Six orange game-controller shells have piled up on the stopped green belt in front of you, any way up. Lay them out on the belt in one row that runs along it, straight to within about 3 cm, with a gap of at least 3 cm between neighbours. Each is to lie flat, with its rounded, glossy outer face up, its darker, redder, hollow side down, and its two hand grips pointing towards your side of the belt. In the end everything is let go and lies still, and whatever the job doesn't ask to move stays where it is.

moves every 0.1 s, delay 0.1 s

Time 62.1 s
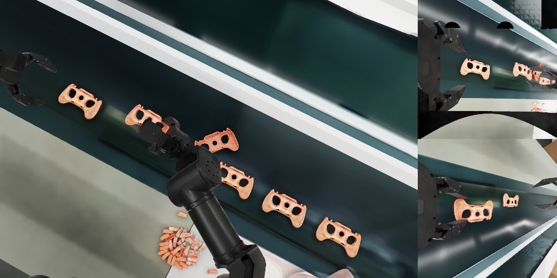C581 R454750295455582535555495583069e511677192 L374741328540591489470502405102e316662262

R464504497501495501490
R477504498501497501490
R483510498501498501490e492511501
R487516498500498501490
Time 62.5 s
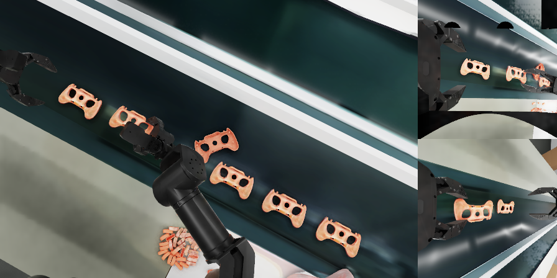C581 R443751295452581534551494586069e507679195 L374741328540591489470502405102e316662262

R485515497
R493514498
R497513499
R499513498
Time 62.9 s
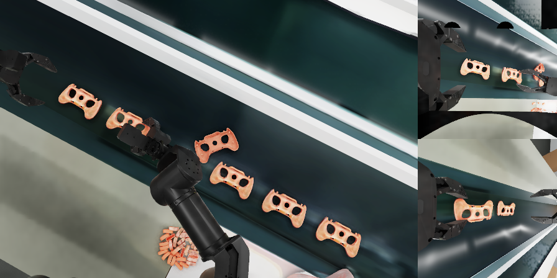C581 R440755294451580533550495587069e504682195 L374741328540591489470502405102e316662262

R498511499
R498510499
R498509499
R498509498500499500533
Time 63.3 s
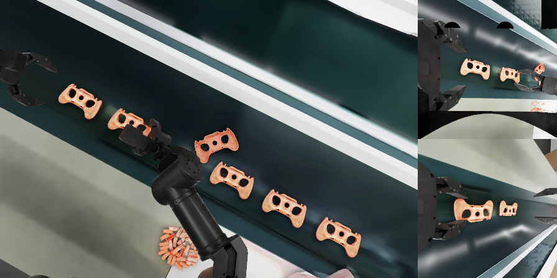C581 R440759294451580533550495587069e503684195 L374741328540591489470502405102e316662262

R498509498500499500533
R498507498500500500529
R498505498500500500514
R498503498
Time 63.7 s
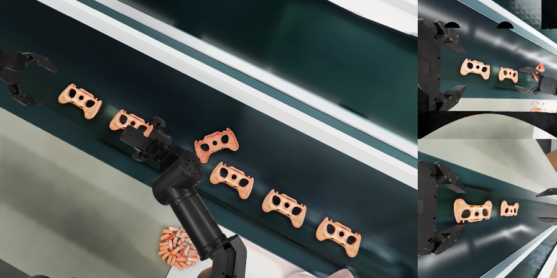C581 R440761294451580534550494587100e503685194 L374741328540591489470502405102e316662262

R498502498
R499502498
R499502498
R499502499
hold
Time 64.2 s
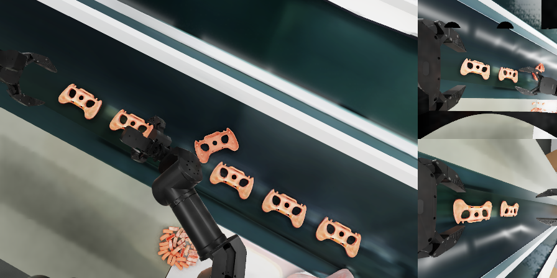C581 R440761294450580534549494587102e503685194 L374741328540591489470502405102e316662262

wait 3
R502494499
R504488498
R512478497500498498500
R519473496500496495500
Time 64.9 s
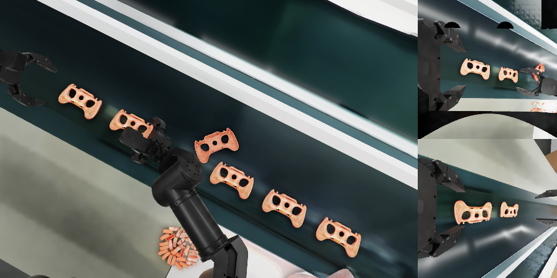C581 R440759293450581532549495587101e504683194 L374741328540591489470502405102e316662262

R528478498500492491495
R534486498500489488495
R539492499500488486494
R540493499500487485500
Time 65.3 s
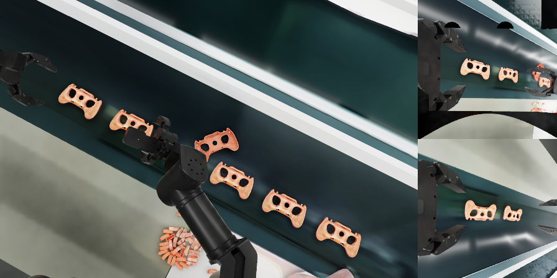C581 R450752290457587525536491593098e509675195 L374741328540591489470502405102e316662262

R540493498500487485495
R540493498500488486500
R541494498500488486495e506486499
R540494498500488486500e505488499
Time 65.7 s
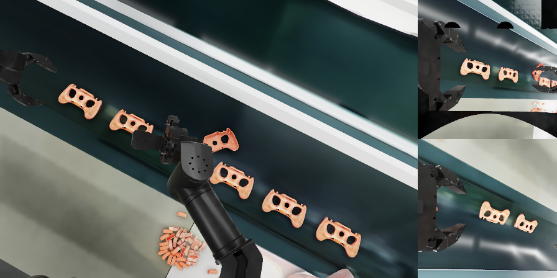C581 R465750288472594517514486598093e511666196 L374741328540591489470502405102e316662262

R538494498500487486500
R539493498500487486500
R540493498500488486495
R540493498500488486495
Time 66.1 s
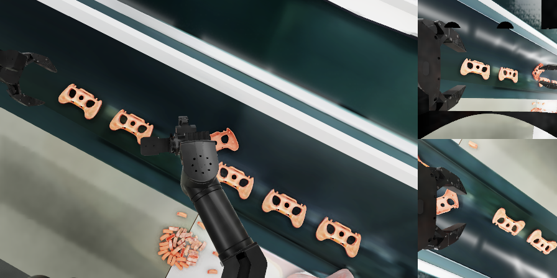C581 R479749287488598513492486599090e512661196 L374741328540591489470502405102e316662262

R538493498500488486494
R534494498500490488500
R525495499500493491500e503499497
R521495499500494493500e503501497
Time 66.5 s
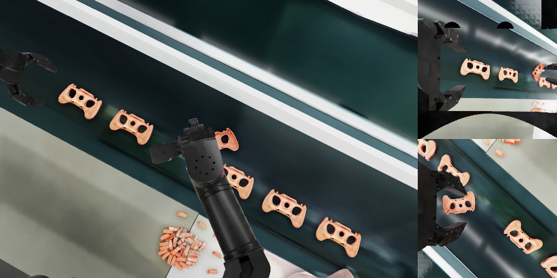C581 R493747285504599511474490596084e514657196 L374741328540591489470502405102e316662262

R515497499500494495500
R515497499499496495500
R514497499500497496500
R511497500500497496500
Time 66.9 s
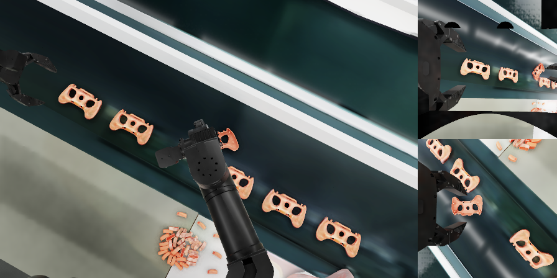C581 R499746285511599511466493594084e514657195 L374741328540591489470502405102e316662262

R508497500500497497500
R507497501500498497500
R508497501500498497500
R508497500500497497500e502502498
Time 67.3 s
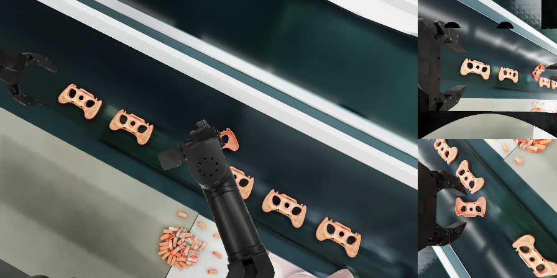C581 R502746284515598511462495593084e515656195 L374741328540591489470502405102e316662262

R506497500501498498500e503503497
R502499500
hold
hold
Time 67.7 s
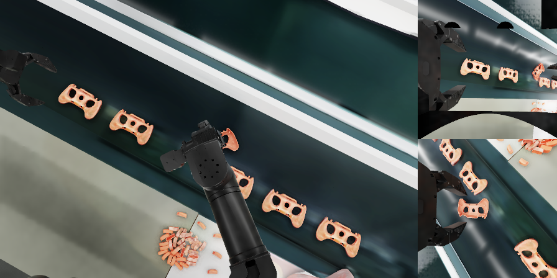C581 R504745284517598511460496592084e515657195 L374741328540591489470502405102e316662262

hold
R499504502499500500500
R498509502498500499500
R497519504497500498500
R497527505496500498500
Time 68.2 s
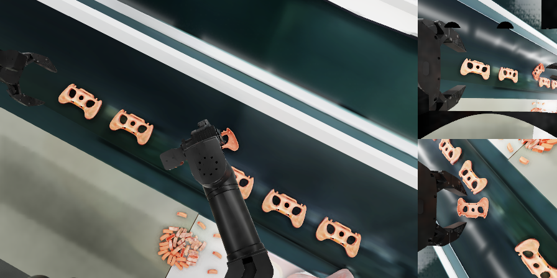C581 R504747285518598510460498592084e513658197 L374741328540591489470502405102e316662262

R500530504496501499500
R503530503
R504524501e489519503
R503518500e492517501
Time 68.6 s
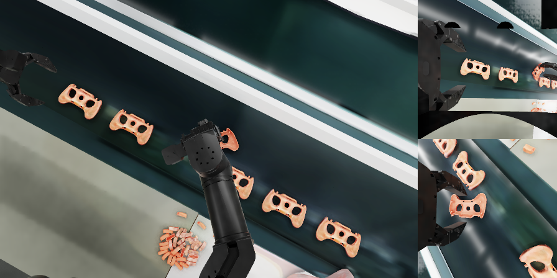C581 R505758287519598506461502592084e505664201 L374741328540591489470502405102e316662262

R499511500500500500460
R499506501500500500460
R499502501500500500460
R500501500500500500475
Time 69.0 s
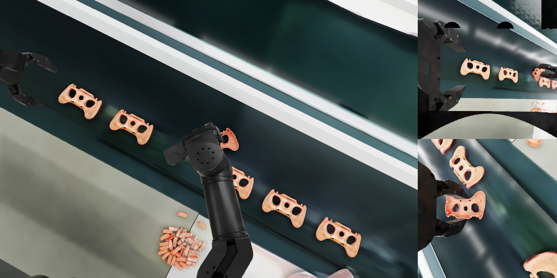C581 R505762287520598506461502592061e504668201 L374741328540591489470502405102e316662262

R499500500500500500475
R499500500500500500475
R499496499
R499493499
R500482501
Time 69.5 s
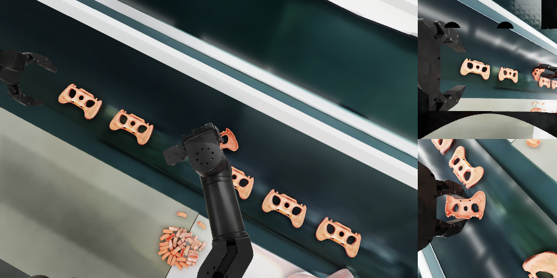C581 R505762286520598506461502592061e504667201 L374741328540591489470502405102e316662262

R501472502
R501473503
R501480502
R500490501e503501497
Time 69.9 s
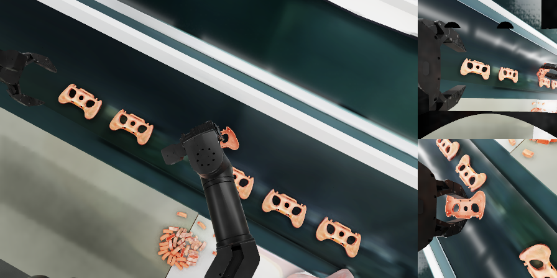C581 R504754286520598506461502592061e507664200 L374741328540591489470502405102e316662262

R501495501e501503498
hold
hold
hold
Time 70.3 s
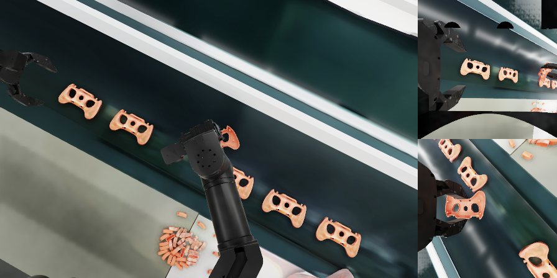C581 R505752287520598506461502592061e508664199 L374741328540591489470502405102e316662262

hold
R498498499500501503490 L505499498499500499500
R497496499500502506490 L509498496499501498500
R496493499501504511490 L519496491498501496500
R495490498501506515490 L526495487498501494500
R495488497501507517490 L530495484497502493500
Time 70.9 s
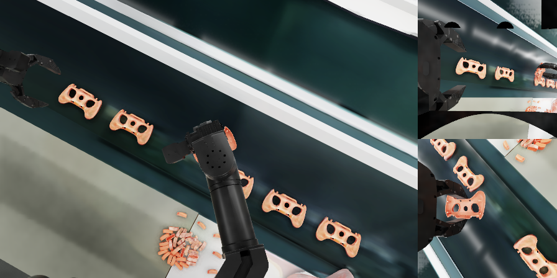C581 R502750286508600506464497593061e510664198 L380740326544589487469501405102e317662262

R494488498502507518490 L530496482497502494500
R494488497502507519490 L531496483497502494500
R494489497501507519490 L531495482497503494500
R494489497501507519490 L532495483497502493500
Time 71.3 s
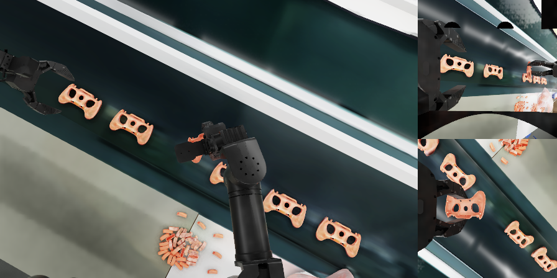C581 R498745285482598509475486596061e514666194 L392738319551584482467500406102e317663262

R493489497501507519490 L532494484497502492500
R494489497501507518490 L531494484497502493500
R494489497501507518490 L532495483497502493500
R493489497501507519490 L533494484497502493500
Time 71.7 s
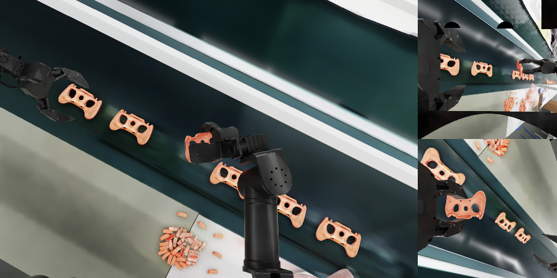C581 R494739284457589514488480597061e517669190 L405736312559577477464499407102e318666263

R494489497501507519490 L532494484497502493500
R493489497501507519490 L532493484497502493500
R494489497501507519490e503519487 L532493484497502493500
R494490496501507519490e502520486 L532493484498501493500
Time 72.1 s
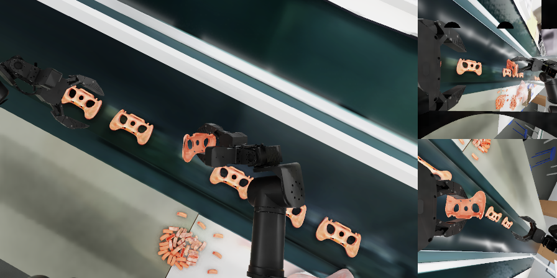C581 R491734283436574520504476597062e518675186 L417734305565570471461498408102e320671264

R492489497501508520490 L532493484498501493500
R492489496501507519490 L531494483497502493500e509521500
R491489496501506518490 L532494483497502492500e511523500
R492489497501506519490 L531494483497502492504
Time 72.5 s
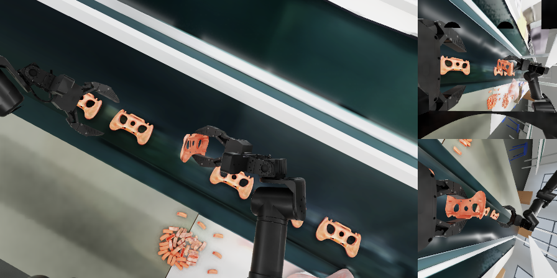C581 R487729282421553529520478595062e519682180 L431731299572562468459499409102e324677264

R492489497501507519490 L531494483497502493500
R492491496501507519490 L532494483497502493500
R492490495501506519490 L532494483497502493500
R491490496501506519490 L531494483496502493500
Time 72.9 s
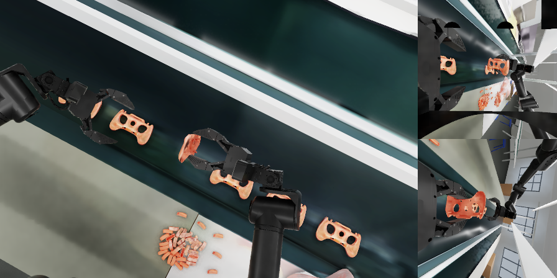C581 R484723281412529538534483592062e519689175 L443729292577553463457499410105e329685264

R491489497501507519490 L531494484497502493500
R492490496501506518490 L530495485497501494500
R493492495500505516490 L526495487497501494500
R494494497500504512490 L519496490498501496500e513516497
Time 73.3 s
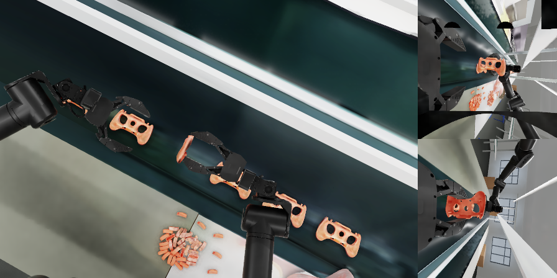C581 R481718280412505546546492588062e517696169 L455727285580543459455499411106e335691264

R495495498500503509490e492514491 L515497493499501497500e511514497
R496495499501503508490 L513497493499501497500
R496494499501502508490 L512498494499500497500
R496496499500501507490 L510498496499500497500
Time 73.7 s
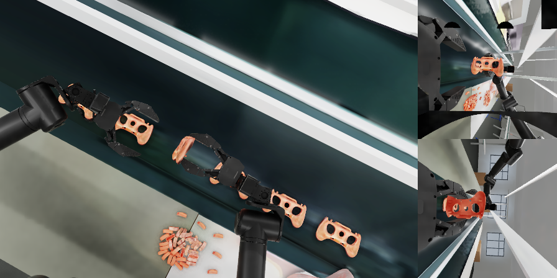C581 R480716279414493550551497586062e514700165 L462725282582539457454500411106e339696263

R496496500500501505490 L507499496
R496498500500501504490 L505500497
R497498499501501503490 L505499498499500499500
R497498500501501503490 L506499497
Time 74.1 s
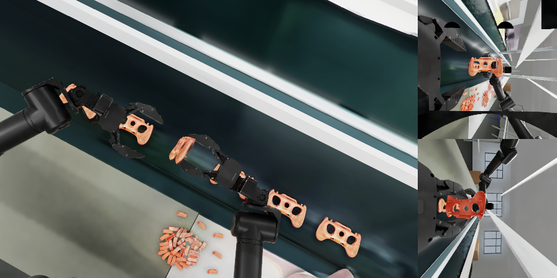C581 R479715279415487552552500585062e513702164 L465725280582536457453500411106e341698263

R497497500500501504490 L506500497499501499500
R497497500500501504490 L506499498
R497498500 L503500499
hold
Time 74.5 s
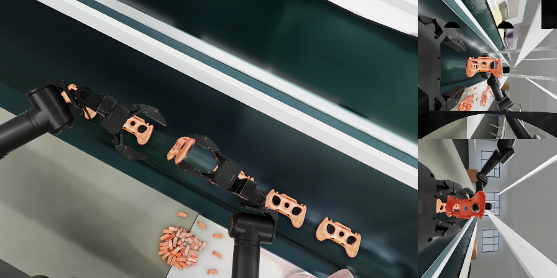C581 R478714279417484553553502584062e512703163 L467724279582535455453500412106e343699263

hold
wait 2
L504501498500499498500
L508502496499499496500
L514506491498499494500
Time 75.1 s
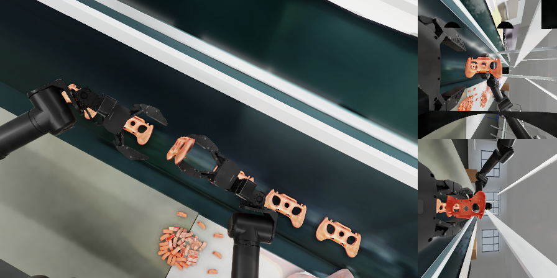C581 R478714279417483553554502584062e512704163 L468724279583533456453500412106e344700263

L518508490498498494500
L512507491498498496500
L510505493
L511504494500500498500
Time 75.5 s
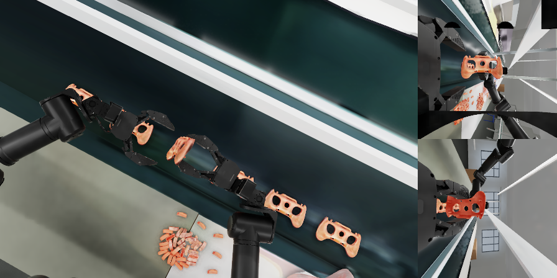C581 R478713279417483553554503584062e512704163 L474726275586527457455502411106e347705260

L512503493
L510502495499499498500
L508501497
L506503496
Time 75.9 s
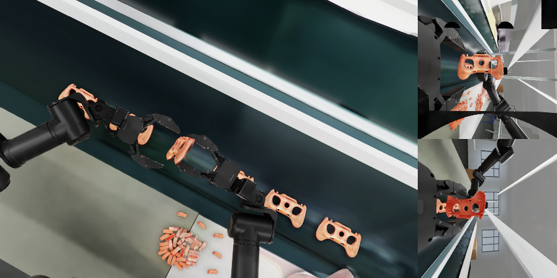C581 R478713279417483553553503584062e512704163 L478728273587524458456502410106e350707259

L505502497
L505501497
L505501498
L504501498500500501460
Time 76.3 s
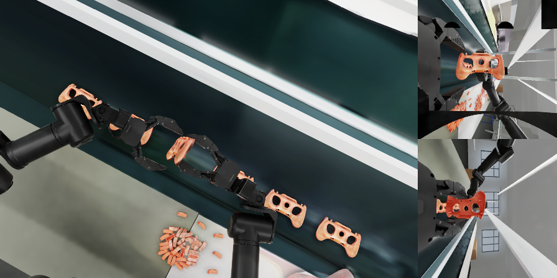C581 R478713279417483553553503584062e512704163 L480728272587524458456502410106e351708258

L503501499500500501460
L502499499501501500460
L501499499500501499460
L500499500500500499467
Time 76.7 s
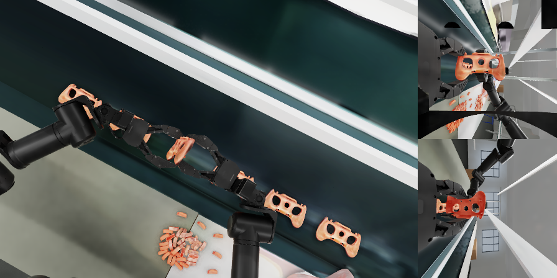C581 R478713279417483553553503584062e512704163 L481729272587525458456502410069e352708259

L500500499500500500468
L500500499500500500468
L500500499500500500468
hold
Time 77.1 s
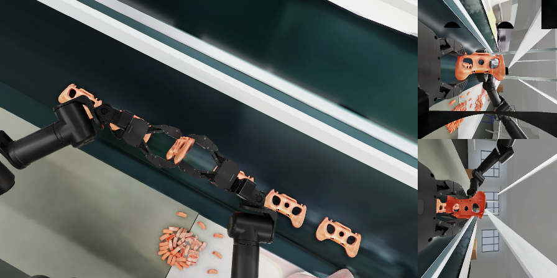C581 R478713279417483553553503584062e512704163 L481729272587524458456502410069e352708259

R500500500500500500525
R500500500500500500525
R500501500500500500522
R500501500500500500510
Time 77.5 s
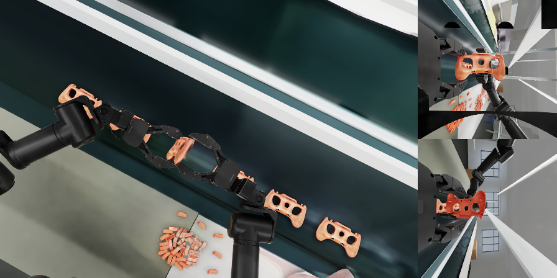C581 R478713279417483553553503584080e512704163 L481729271587524458456502410069e352708258

hold
hold
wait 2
R504501497 L496499502
R508501495 L492498504
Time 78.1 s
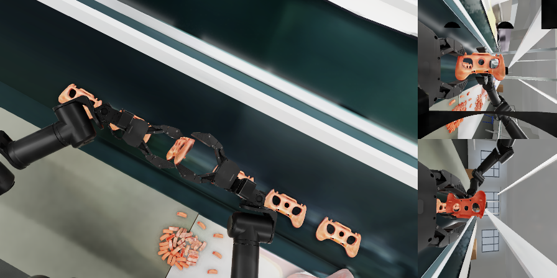C581 R478713279417483553553502585086e512704163 L481729271587524458456502410069e351707259

R517504491 L488500507502500505490
R524505487 L485502508505500508490
R528506485 L488505508508500512490
R529505485 L491509506508501516490
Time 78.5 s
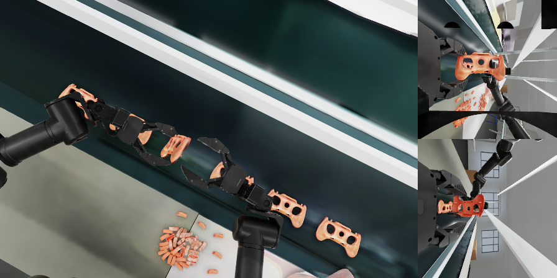C581 R484714274417483552553502585086e513703161 L476731274585534459456502410069e348704261

R529504485 L493509504509501517490
R530503485 L493509504510501517490
R531502486 L494509503509501517490
R531501486 L494509503509501517490
